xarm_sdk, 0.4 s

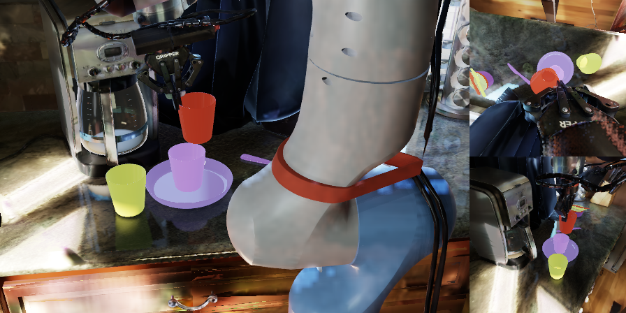R 482 184 205, 4 -14 -99, -17 97 -14, 3. Camera -485 170 639, 86 -9 -50, -10 -100 0
arm.set_servo_cartesian([482.2, 184.4, 204.5, -171.7, 1.0, -170.0])
arm.set_gripper_position(26)

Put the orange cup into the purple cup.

arm.set_servo_cartesian([487.3, 204.8, 191.8, -172.5, 0.2, -170.5])
arm.set_gripper_position(5)
